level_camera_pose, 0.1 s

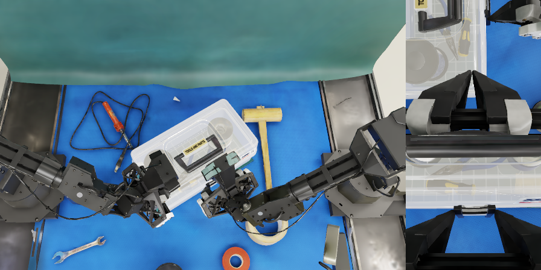R 53 922 265, -33 78 54, 84 -2 54, 48. L -73 860 228, 48 82 31, 53 2 -85, 0. Camera 1018, 2 91 40, 100 -2 0
R513731316467578554584498554048 L482715307548582531553502415000

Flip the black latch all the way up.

R512730316466578553583499555045 L481716308546583532554502416000
